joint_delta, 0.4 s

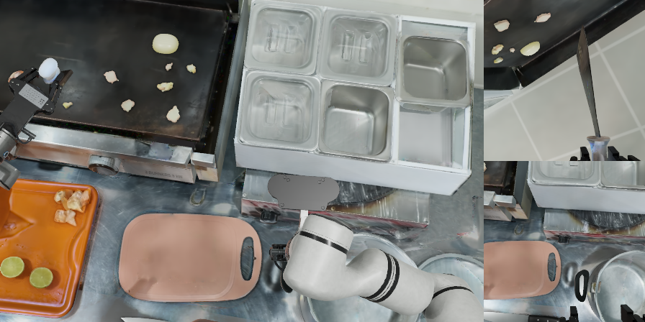R joints 129 50 -133 -69 -56 -116 250, 256 -73 419, 25 3 -97, 12 -99 0, 53. L joints -5 -61 57 82 63 45 68, 504 423 473, 95 -32 0, 28 85 45, 26. Camera 2 -21 1329, 41 7 -91, 17 -99 0

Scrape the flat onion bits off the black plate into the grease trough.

R500500500500500500500501 L486530538475523470430474
